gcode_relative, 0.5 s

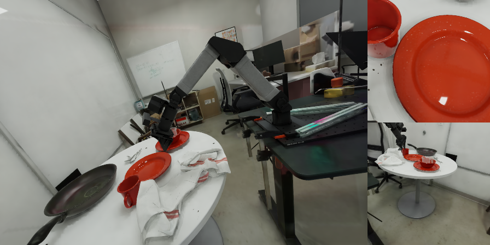R 526 51 126, 65 14 -74, 38 -91 15, 30. Camera 280 567 391, 22 -93 -30, -94 -12 -30

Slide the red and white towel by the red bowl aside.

G91 G1 X-18.0 Y50.6 Z-5.2 A3.1 B2.1 C5.6 S29.5
